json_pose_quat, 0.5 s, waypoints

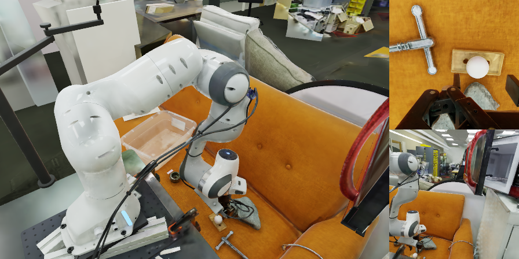R 386 -58 77, -4 -1 -100, 0 100 -1, 60. Camera -60 -482 1030, 46 63 -63, 81 -59 0
{"arm": {"position": [0.386, -0.058, 0.077], "rotation": [0.019, -0.001, -1.000, 0.003], "gripper": 0.060}}

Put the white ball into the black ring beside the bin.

{"arm": {"position": [0.385, -0.056, 0.021], "rotation": [0.021, -0.004, -1.000, 0.003]}}
